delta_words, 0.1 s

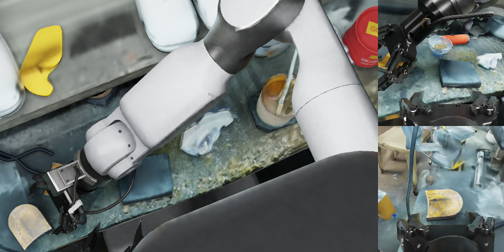R -306 993 10, -61 70 -37, -54 -3 84, 87. L -141 974 -9, 13 61 78, 97 -26 4, 88. Camera 1024, 0 98 20, 100 0 0

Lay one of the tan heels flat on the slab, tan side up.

R left 5 down 11 near 2 tipaway 0 open 1 L right 0 tipaway 0
